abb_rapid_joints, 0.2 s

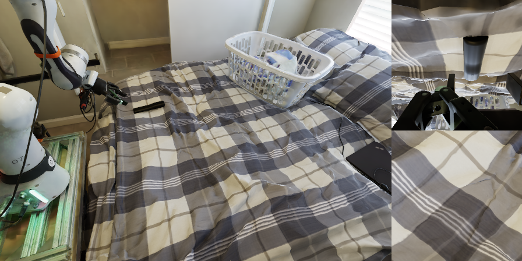R joints 63 20 4 -141 -94 135 155, 294 385 172, 74 -3 -67, 3 100 0, 68. Camera 340 -493 779, 26 66 -71, 94 -33 3
MoveAbsJ [63.3,19.7,3.8,-141.4,-93.7,134.5,155.4], vmax, fine, tool0;
g_MoveTo 67.7;

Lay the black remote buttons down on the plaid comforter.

Stop;
